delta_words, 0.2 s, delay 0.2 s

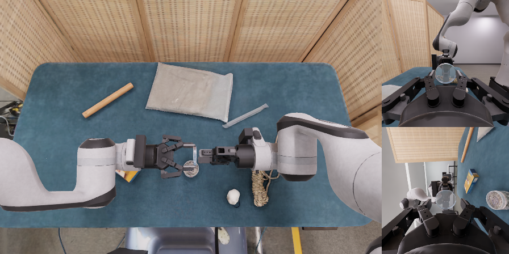R 33 677 160, -100 0 -1, 0 100 -1, 78. L 0 676 162, 100 0 0, 0 0 -100, 56. Camera 860, 0 93 36, 100 0 0

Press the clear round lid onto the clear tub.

R left 9 away 1 tipaway 0 L right 0 close 40
